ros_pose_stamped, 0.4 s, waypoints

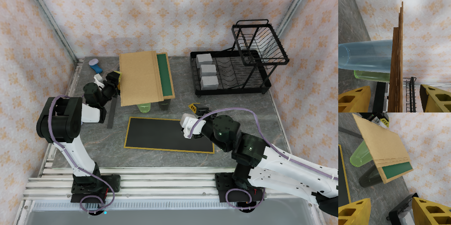R 204 -83 259, 76 58 -28, 55 -35 76, 47. L 464 218 155, 88 -48 -7, 5 -6 100, 55. Camera -131 -2 854, 49 -1 -87, -2 -100 0
right_pose: {position: {x: 0.2038, y: -0.0828, z: 0.2591}, orientation: {x: 0.568, y: 0.563, z: 0.595, w: 0.077}}
right_gripper: {position: 0.0465}
left_pose: {position: {x: 0.4639, y: 0.2185, z: 0.1546}, orientation: {x: 0.633, y: 0.366, z: 0.356, w: 0.582}}
left_gripper: {position: 0.0554}

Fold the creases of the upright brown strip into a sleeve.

right_pose: {position: {x: 0.2038, y: -0.0828, z: 0.2591}, orientation: {x: 0.567, y: 0.564, z: 0.595, w: 0.078}}
right_gripper: {position: 0.0476}
left_pose: {position: {x: 0.4643, y: 0.2175, z: 0.1571}, orientation: {x: 0.615, y: 0.363, z: 0.349, w: 0.606}}
left_gripper: {position: 0.0565}
